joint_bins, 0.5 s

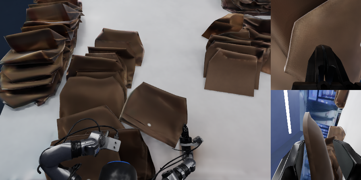R joints -30 -17 -66 40 52 51 56, 331 -310 138, 93 8 36, 37 -10 -92, 43. L joints -130 69 -104 -37 -57 58 -49, 205 105 164, -2 -7 -100, -98 19 1, 0. Camera 48 -31 1028, 49 -1 -87, 2 -100 2

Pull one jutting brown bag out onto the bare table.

128 128 128 128 128 128 128 42 131 179 117 118 161 96 106 0
